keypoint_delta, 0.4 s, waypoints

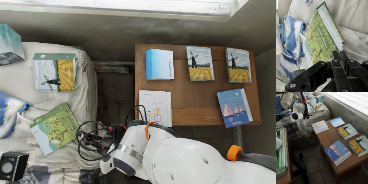R -173 839 -53, -83 43 35, 44 90 -7, 10. Camera 876, 8 98 16, 100 -8 0

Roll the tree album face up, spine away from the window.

R504500497483465504517536497
